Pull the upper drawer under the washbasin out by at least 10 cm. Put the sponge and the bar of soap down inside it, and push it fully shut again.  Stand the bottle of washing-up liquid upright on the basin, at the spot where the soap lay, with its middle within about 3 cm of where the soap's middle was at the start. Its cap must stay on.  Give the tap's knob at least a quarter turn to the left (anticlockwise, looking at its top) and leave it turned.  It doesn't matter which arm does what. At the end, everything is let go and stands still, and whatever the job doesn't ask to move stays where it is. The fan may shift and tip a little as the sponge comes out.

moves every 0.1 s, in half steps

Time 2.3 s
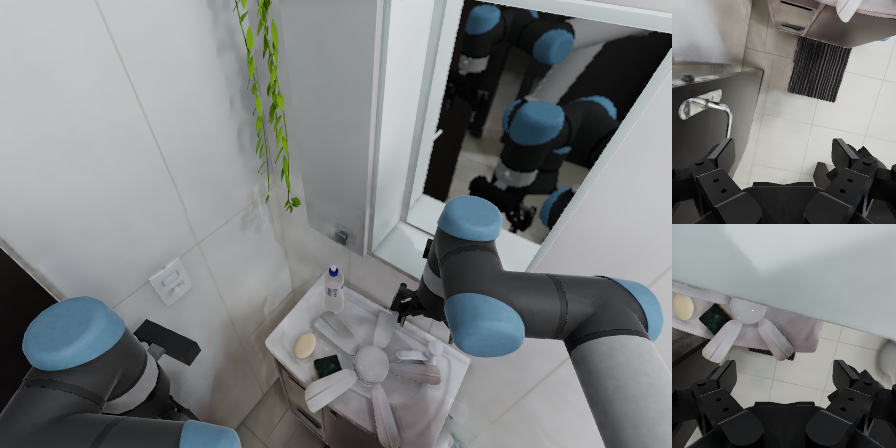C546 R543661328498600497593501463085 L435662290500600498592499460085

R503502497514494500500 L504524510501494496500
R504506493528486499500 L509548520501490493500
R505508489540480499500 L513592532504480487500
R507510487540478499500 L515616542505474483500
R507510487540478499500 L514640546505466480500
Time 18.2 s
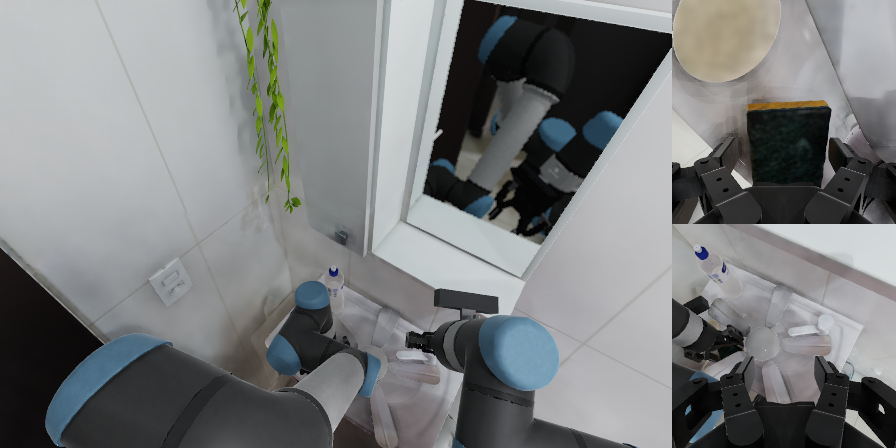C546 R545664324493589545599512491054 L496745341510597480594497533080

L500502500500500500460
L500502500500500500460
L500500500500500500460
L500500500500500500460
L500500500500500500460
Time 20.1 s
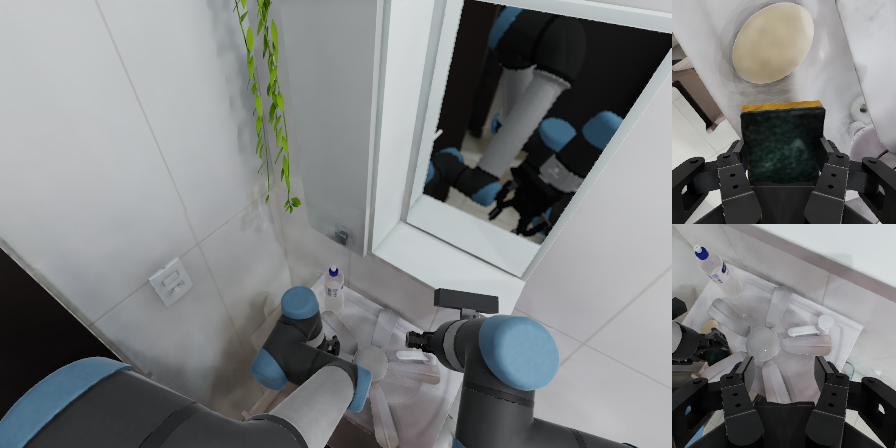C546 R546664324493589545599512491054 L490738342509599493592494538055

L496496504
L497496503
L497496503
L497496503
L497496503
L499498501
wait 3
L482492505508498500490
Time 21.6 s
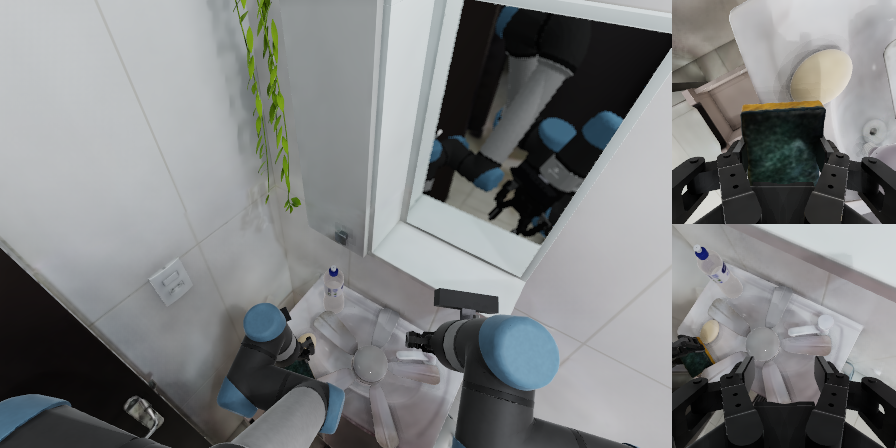C546 R546664324493589545599512491054 L472733341511599512589485543055

L407532441508488494490
L424564426506486497490
L448608430504488499490
L459624447504490501490
L461640468503492503490
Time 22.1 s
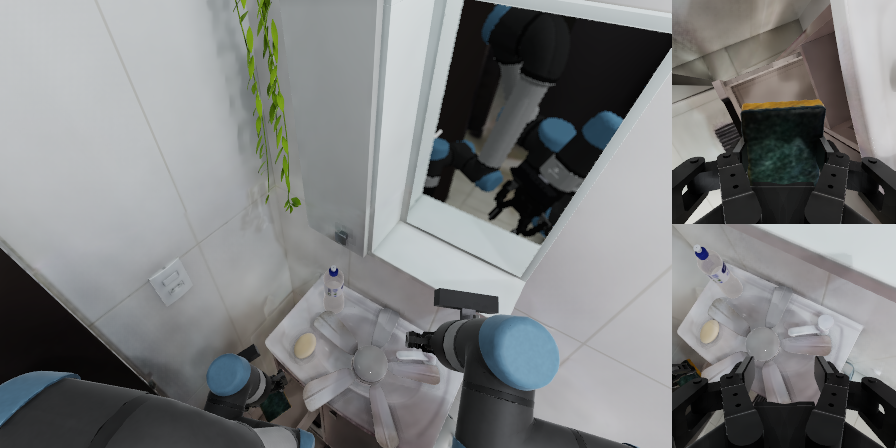C546 R546664324493589545599512491054 L457752328512598518584481550055

L457640478501492504490
L469642495501492504490
L486640506503494503490
L509624522
L523608531
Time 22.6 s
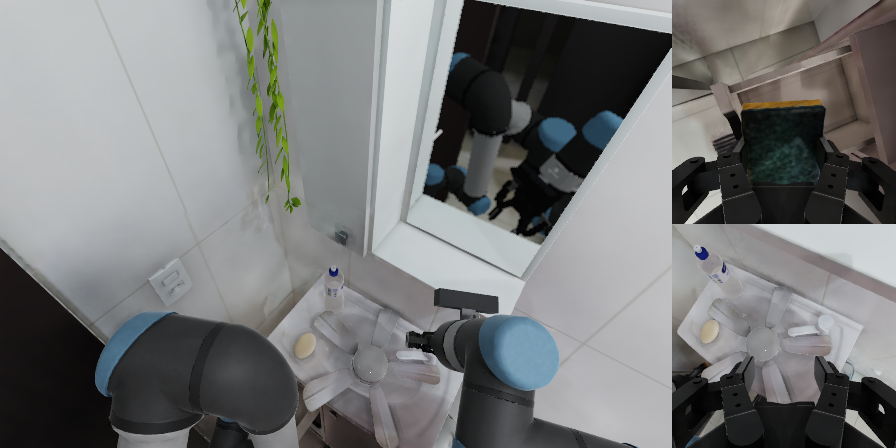C546 R546664324493589545599512491054 L453781329509597521582481553055

L529588536
L527582532
L526576531
L526578528
L523578525
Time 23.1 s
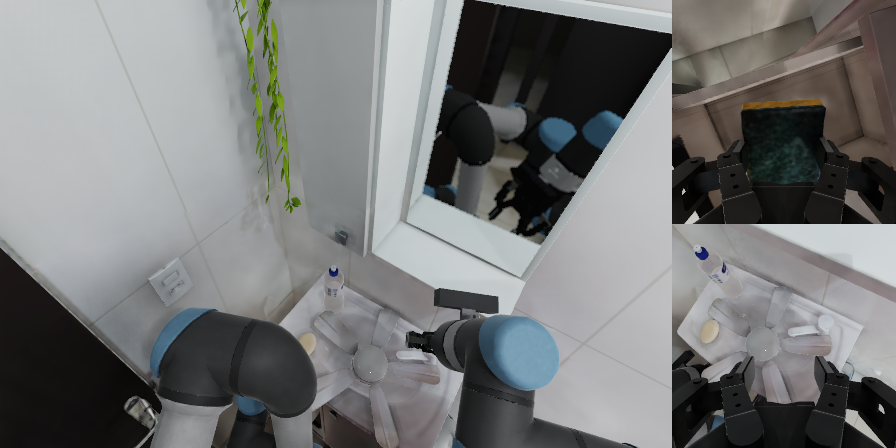C546 R546664324493589545599512491054 L459799336509597521582481553055

L519578521
L513562512
L509548505
L506534503
L506530503
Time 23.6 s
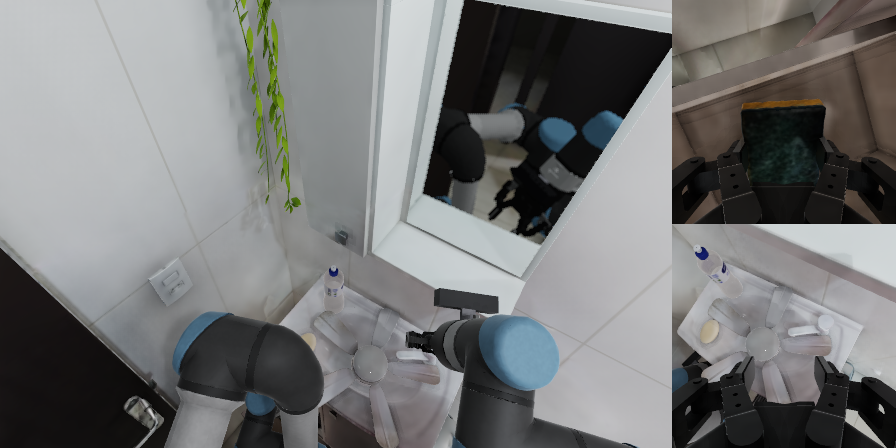C546 R546664324493589545599512491054 L461810339509597521582481553055

L504520501497500500520
L503512497497500500520
L503506497499500501520
L503504497500500500514
L503504497
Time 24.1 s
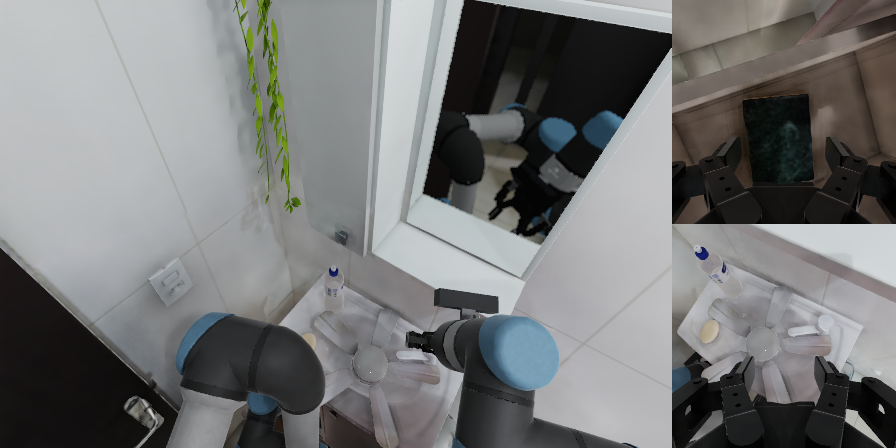C546 R546664324493589545599512491054 L462812340508598520582482554075

L501504496
L500504497
hold
hold
hold
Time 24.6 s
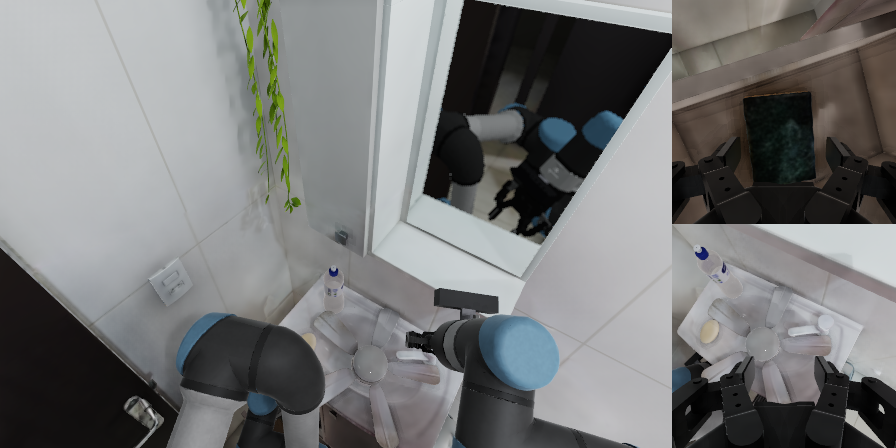C546 R546664324493589545599512491054 L462812339509598520582482554075

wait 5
L499476496
L494454492
L490428485
L484420482
L474404469
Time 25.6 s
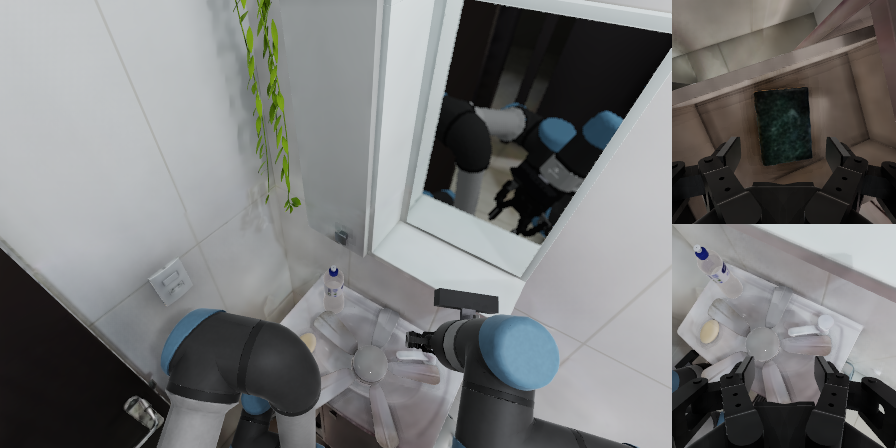C546 R546664324493589545599512491054 L460800336508598520582482554075

L468394461
L461378448
L458370446
L477360464501516501500
L500354483501530504500
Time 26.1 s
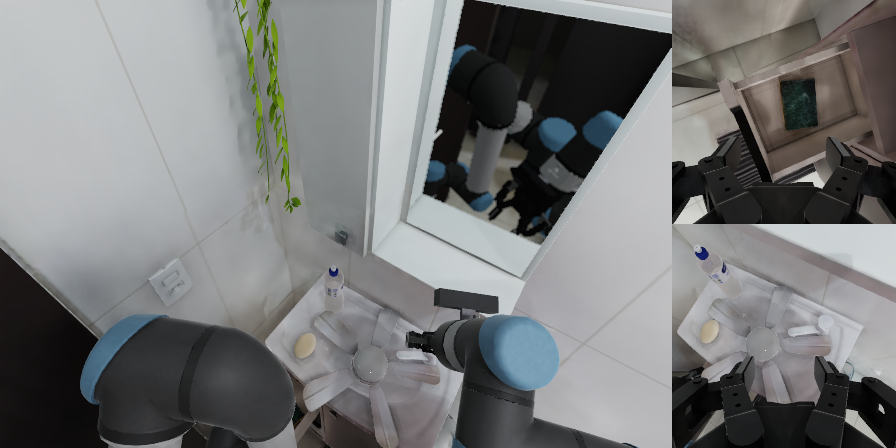C546 R546664324493589545599512491054 L453773326509598519585483549075

L527350512502552507500
L540352525503560508500
L547360543503568508500
L546366550503568508500
L555388578502574510500
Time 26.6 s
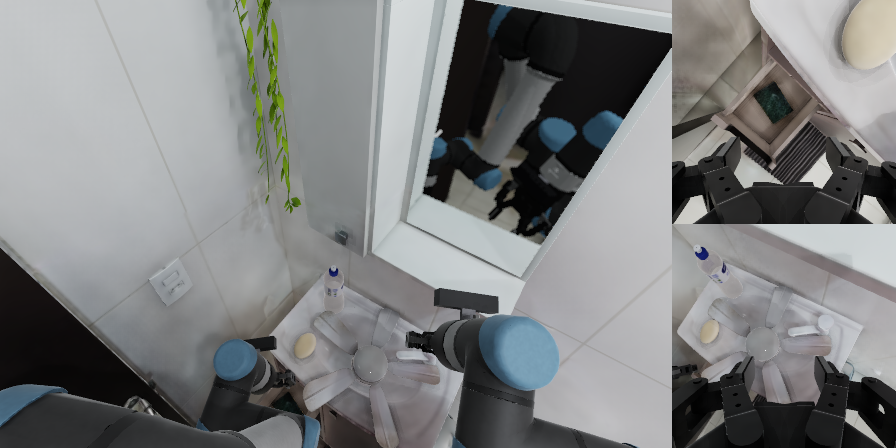C546 R546664324493589545599512491054 L462741334511598516599489503075

L566408599503576511500
L573448612503574514500
L573474609503568514500
L560498585502552510500
L544500564502538507500
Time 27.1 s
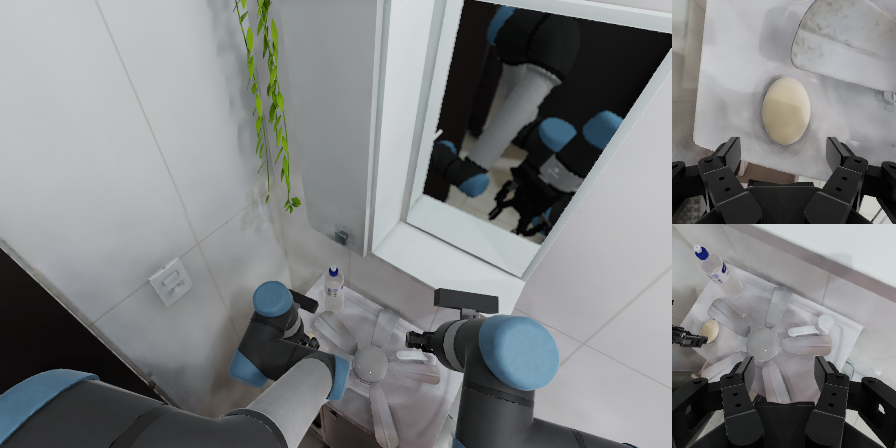C546 R546664324493589545599512491054 L476733356509599512588498453075

L520502528500518503500
L509500511500508503500
hold
hold
hold
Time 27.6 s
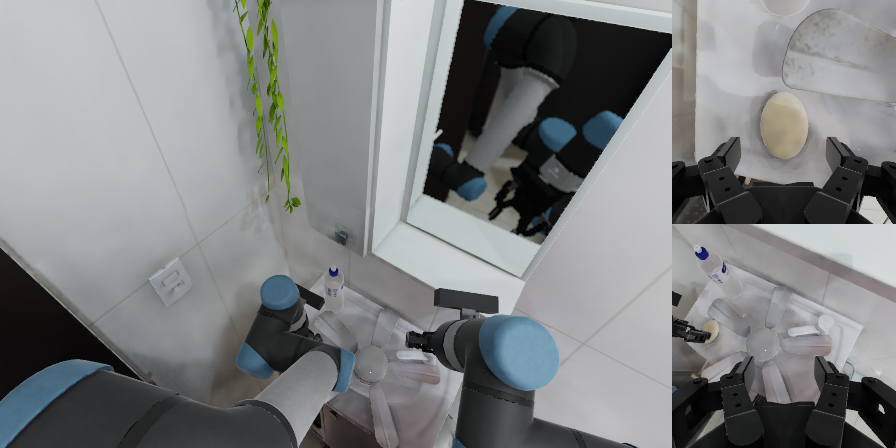C546 R546664324493589545599512491054 L478733359508599512586499448075

hold
L501518501
L504538504
L506552506
L504550504
L503536503
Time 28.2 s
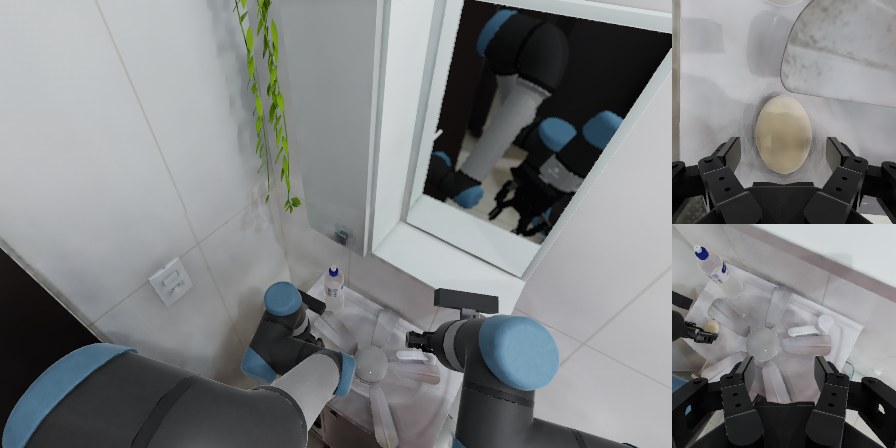C546 R546664324493589545599512491054 L479741359508599512586499448075

L503526503
L501520501
L500520503
L500512503500502500460
L501506501499502501460
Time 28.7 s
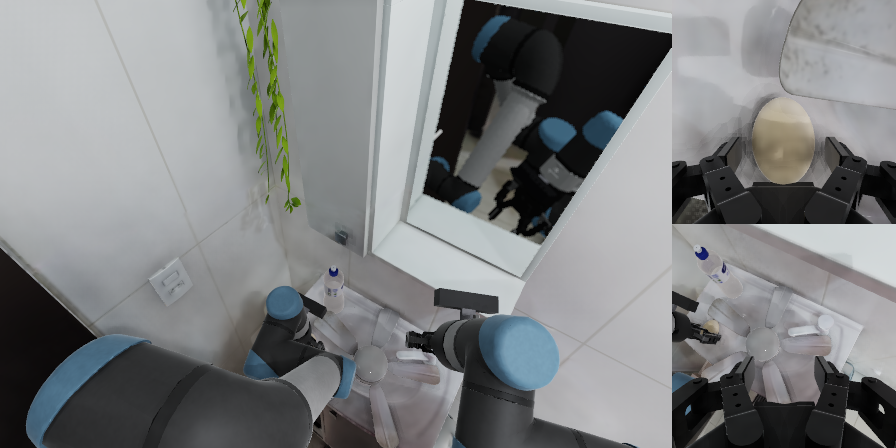C546 R546664324493589545599512491054 L479745360508599511585499448065

L501500501500500500460
L500500503500498500460
L499500501500500500460
L499502501500500500460
L497502500500500500460
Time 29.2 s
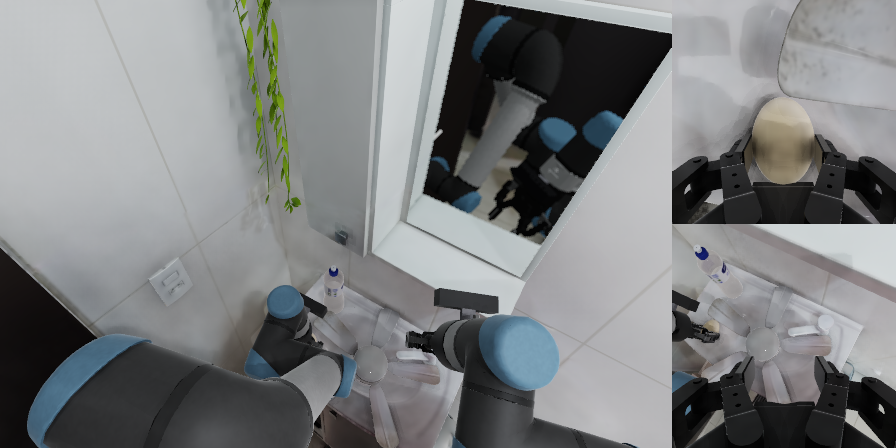C546 R546664324493589545599512491054 L479745360508599511585499448052

L499500501
hold
hold
hold
L494486492500494500490
L490470482501490499490
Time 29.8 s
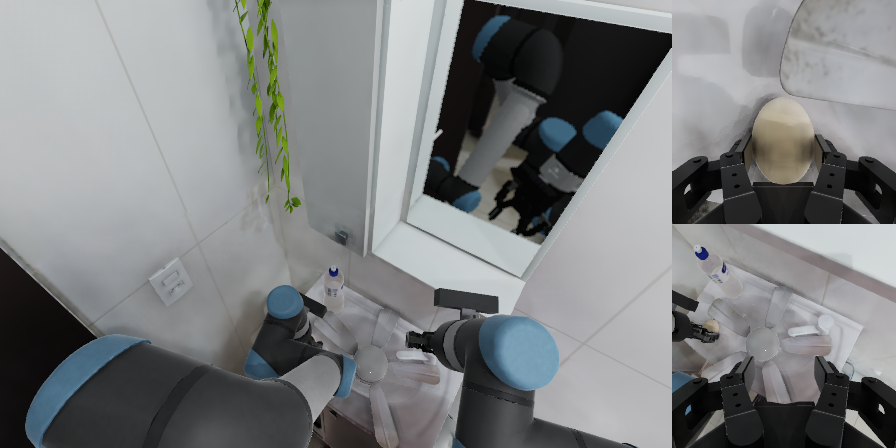C546 R546664324493589545599512491054 L479744359507599511586499449052

L482462472503484497490
L478464468504482496490
L484478479503486497490
L494488492501494499490
L501496501
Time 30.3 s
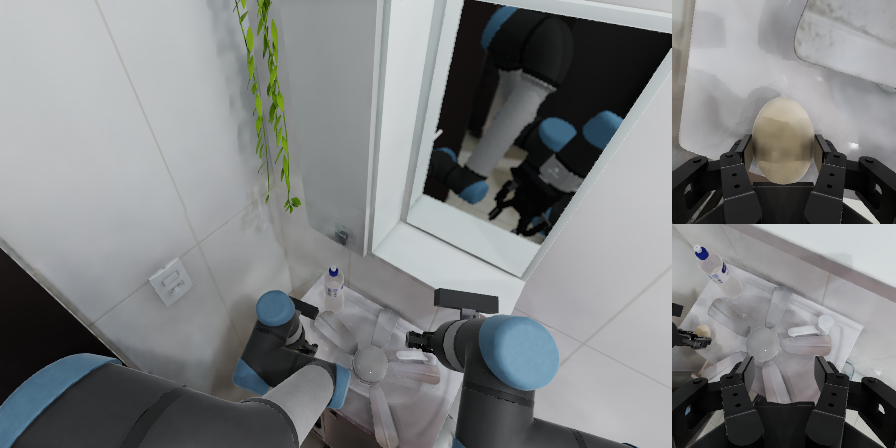C546 R546664324493589545599512491054 L476739354508599513590498457052

L501496501
L501496501
L501496501
L501496501
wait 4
L488494483501492499490
L475490465501486496490
L451488430504470493490
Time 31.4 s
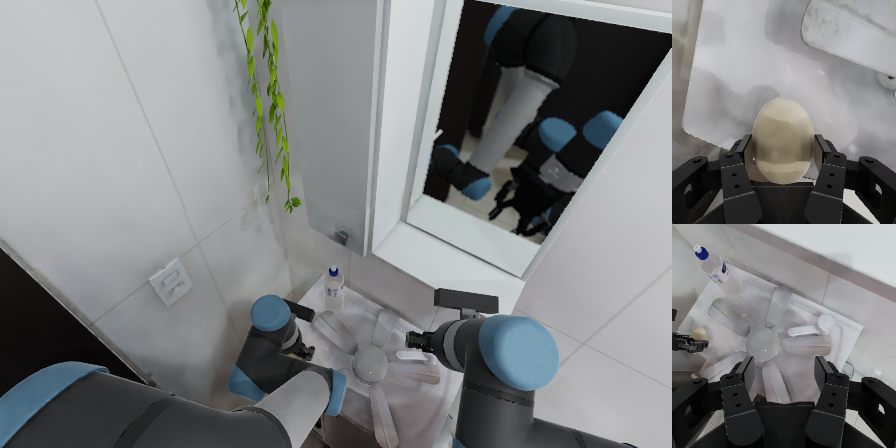C546 R546664324493589545599512491054 L473738350509599515593497463052

L435490409505462491490
L424520394505452491490
L425550400503450491490
L435592418498450493490
L444614437494452494490
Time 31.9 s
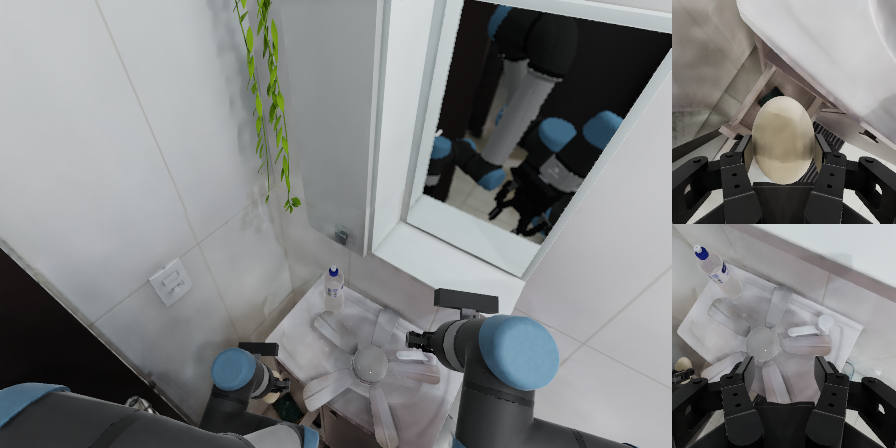C546 R546664324493589545599512491054 L458747330509598520600491498052

L451630450491454497490
L451632453491456497490
L470634474494466497490
L487636496496476499490
L515634525497488500490
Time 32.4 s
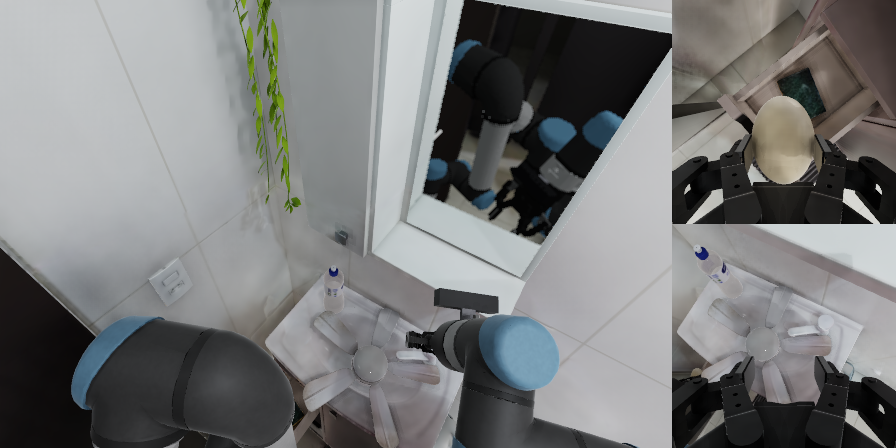C546 R546664324493589545599512491054 L452777325506598518596490526052

L529630542497494500490
L539620552
L539614549
L532602539
L527596532
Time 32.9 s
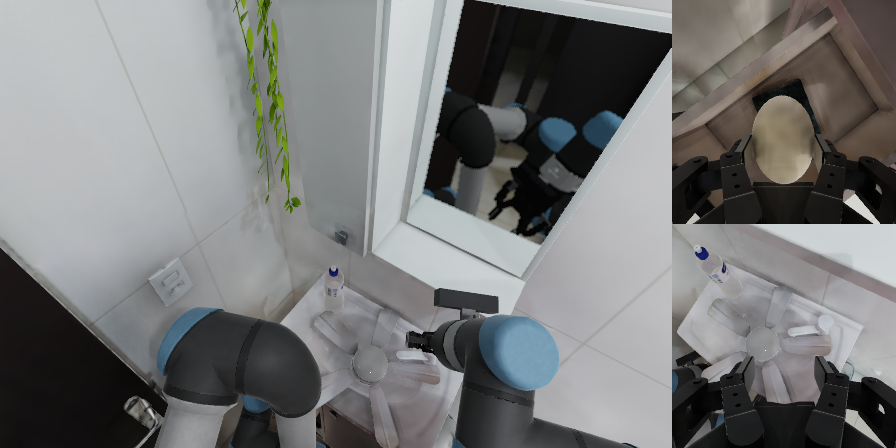C546 R546664324493589545599512491054 L460802336506598518596489527052

L515568520
L510548510
L504530504
L504530504
L501518501500500500522
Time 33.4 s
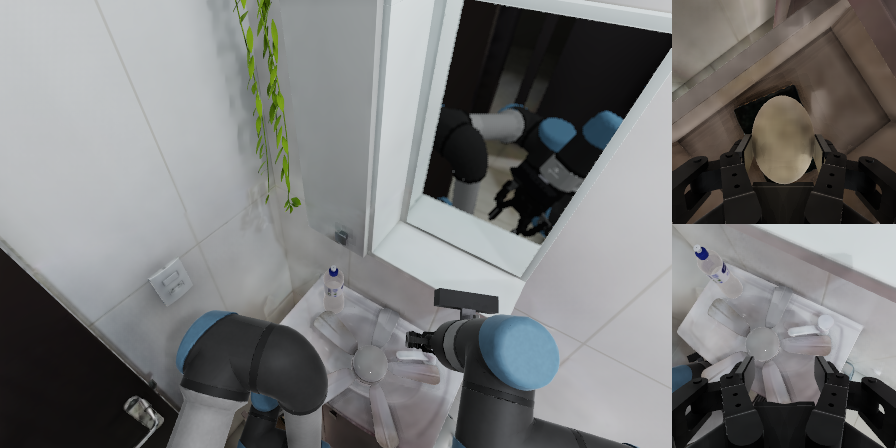C546 R546664324493589545599512491054 L462811339506598518596489527052

L500510497499500501522
L500504497499500501522
L500504497499500501516
hold
L500504497
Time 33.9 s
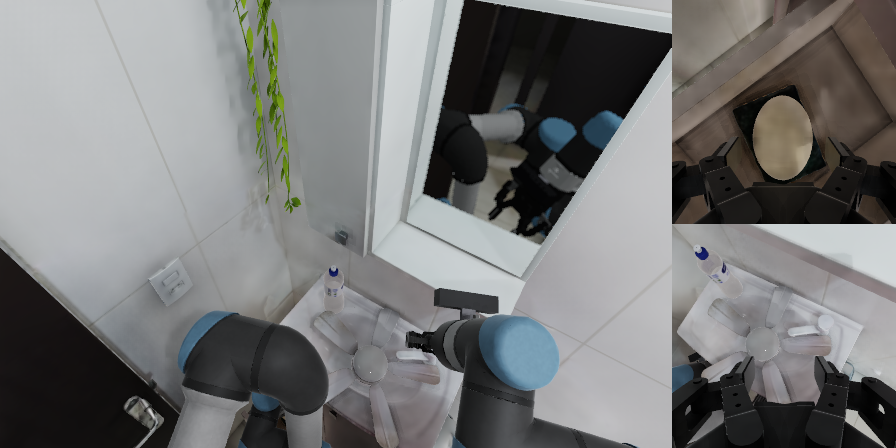C546 R546664324493589545599512491054 L462812339505598517596490527074

L500504497
hold
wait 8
L494474492
L487448485
L480424475
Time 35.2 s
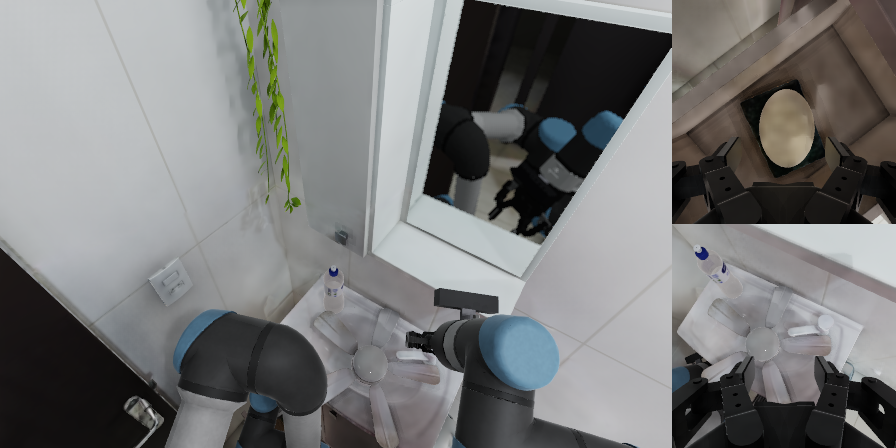C546 R546664324493589545599512491054 L461807337505598517596490527074

L477420472
L474414467
L470412465
L458422448507508501500
L446436435514516503500
